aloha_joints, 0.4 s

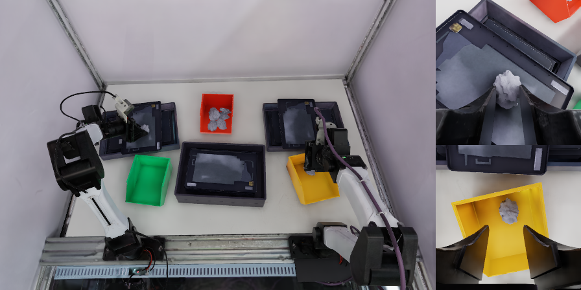R joints -2 62 39 -30 -2 -1, 264 -312 95, 60 1 -80, 1 -100 0, 52. L joints 20 114 70 -14 58 46, 442 328 68, 56 -71 -44, -74 -66 13, 32. Camera -174 -1 953, 52 3 -85, -1 -100 -3
[0.349, 1.981, 1.217, -0.247, 1.013, 0.795, 0.38, -0.027, 1.080, 0.674, -0.521, -0.026, -0.026, 0.60]

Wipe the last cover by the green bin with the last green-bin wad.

[0.309, 2.155, 1.526, -0.248, 0.931, 0.750, 0.14, -0.027, 1.080, 0.674, -0.521, -0.026, -0.027, 0.62]
